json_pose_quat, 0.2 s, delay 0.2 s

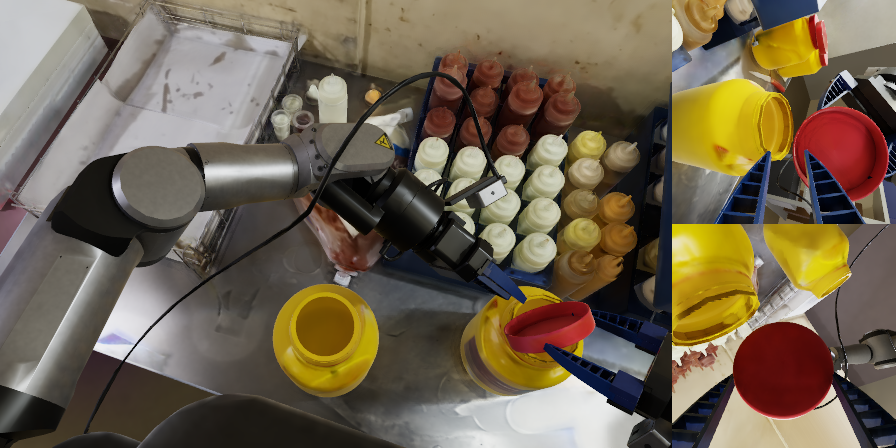R 339 -254 329, 29 88 -38, -71 46 53, 95. L 379 -187 275, -24 -90 -37, -29 -30 91, 33. Camera 133 -23 925, 39 13 -91, 31 -95 0
{"right": {"position": [0.339, -0.254, 0.329], "rotation": [0.333, -0.264, 0.786, 0.449], "gripper": 0.095}, "left": {"position": [0.379, -0.187, 0.275], "rotation": [0.561, 0.805, -0.192, -0.013], "gripper": 0.033}}

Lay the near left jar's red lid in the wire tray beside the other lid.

{"right": {"rotation": [0.332, -0.264, 0.786, 0.449], "gripper": 0.055}, "left": {"position": [0.378, -0.190, 0.282], "rotation": [0.564, 0.809, -0.161, -0.041]}}
